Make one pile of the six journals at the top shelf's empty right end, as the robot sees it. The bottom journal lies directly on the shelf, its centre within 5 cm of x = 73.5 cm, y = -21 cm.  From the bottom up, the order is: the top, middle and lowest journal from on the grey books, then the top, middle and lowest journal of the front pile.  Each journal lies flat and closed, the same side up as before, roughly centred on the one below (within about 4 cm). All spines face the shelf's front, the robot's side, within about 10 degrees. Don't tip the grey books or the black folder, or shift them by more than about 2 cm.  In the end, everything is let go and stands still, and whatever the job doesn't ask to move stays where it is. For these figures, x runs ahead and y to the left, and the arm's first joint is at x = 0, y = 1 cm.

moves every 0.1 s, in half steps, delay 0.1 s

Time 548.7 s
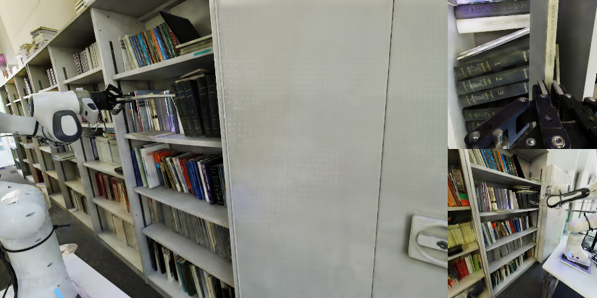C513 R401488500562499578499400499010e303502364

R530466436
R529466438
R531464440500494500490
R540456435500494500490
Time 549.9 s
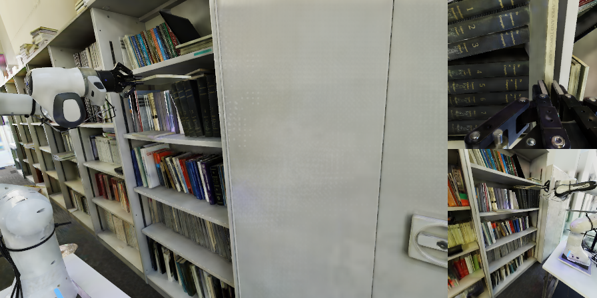C513 R425472477565498576498400499010e316502350

R529464458502490502490
R530462458502490502490
R532462458502488502490
R541458454500488502490
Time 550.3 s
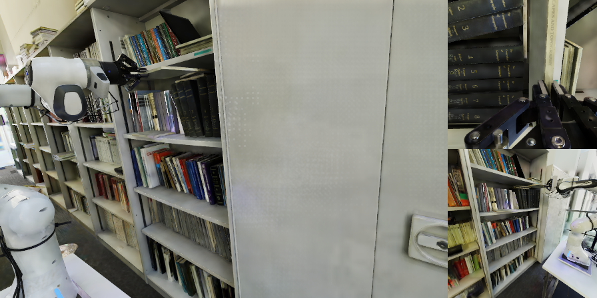C513 R433467470565498576498400500010e320503347

R528466464502488502490
R539450457502488502490
R550434451502488502490
R558408448502488502490
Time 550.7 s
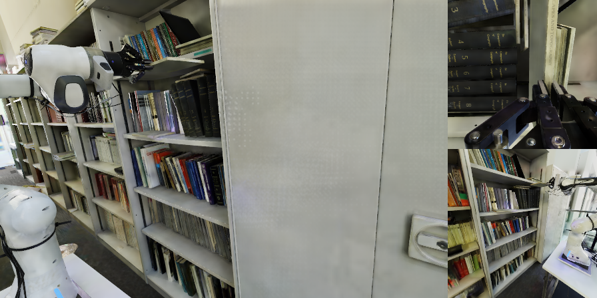C513 R441460462565498576497400500010e324503344

R564386449502488502490
R556372464502488502490
R552366479500488502490
R541382494499490504490
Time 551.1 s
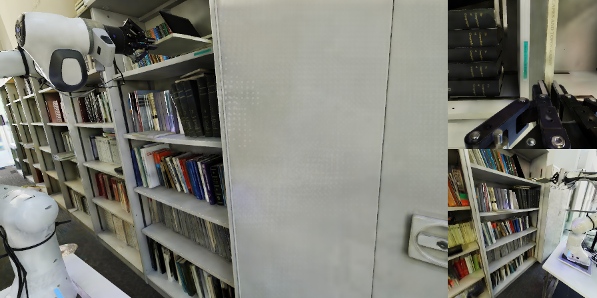C513 R450443452564497576497400499010e330501344

R536398501499490504490
R525436510499490504490
R516466513501490504490
R506490513501490504490
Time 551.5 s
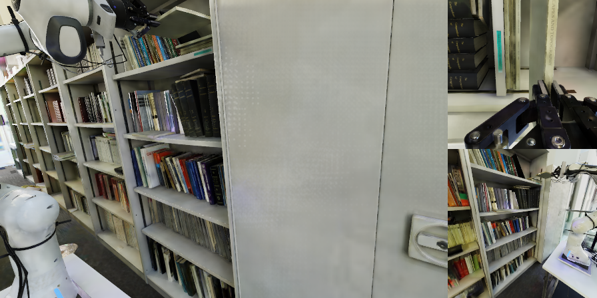C513 R455431450565498576497400500010e334497348

R500500512501490504490
R497504510503488505490
R495502507503488505490
R493502507503490505490e514506488
